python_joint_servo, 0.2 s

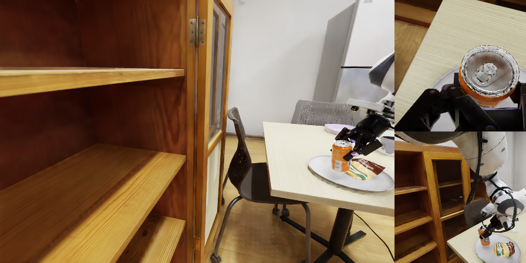R joints -62 42 23 -102 23 120 47, 518 -279 96, 18 62 -76, 96 -28 0, 58. Camera 94 407 385, 90 -31 -31, -32 -95 0
arm.servo_j([-1.075, 0.737, 0.397, -1.776, 0.409, 2.103, 0.824])
arm.gripper.move(0.058)

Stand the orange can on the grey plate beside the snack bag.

arm.servo_j([-1.105, 0.838, 0.413, -1.656, 0.443, 1.994, 0.793])
arm.gripper.move(0.018)
